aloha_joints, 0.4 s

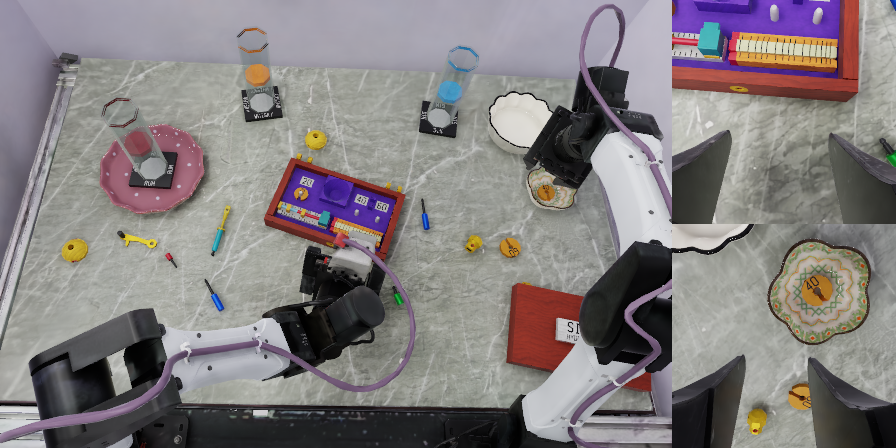R joints -9 113 97 -47 10 21, 449 -392 118, 42 -23 -88, -53 -84 -3, 46. L joints -65 105 52 13 -44 -30, 271 -38 55, 86 -22 -46, -25 -97 0, 74. Camera 11 12 851, 40 -4 -92, 1 -100 5
[-1.139, 1.831, 0.901, 0.232, -0.764, -0.521, 0.84, -0.154, 1.979, 1.689, -0.814, 0.172, 0.370, 0.52]

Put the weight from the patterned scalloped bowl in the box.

[-1.139, 1.831, 0.901, 0.232, -0.764, -0.521, 0.84, -0.226, 2.084, 1.679, -0.739, 0.290, 0.569, 0.52]
